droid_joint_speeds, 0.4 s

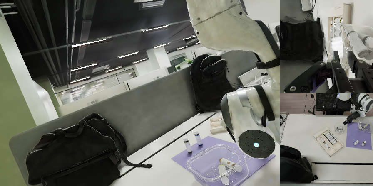R joints 46 35 -16 -145 -88 115 88, 423 -39 93, 51 -82 -26, -14 22 -96, 18. Camera 41 584 413, 89 -45 -5, -44 -82 -36

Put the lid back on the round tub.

[-0.15, -0.29, -0.06, -0.14, -0.17, 0.35, -0.15, 0.78]
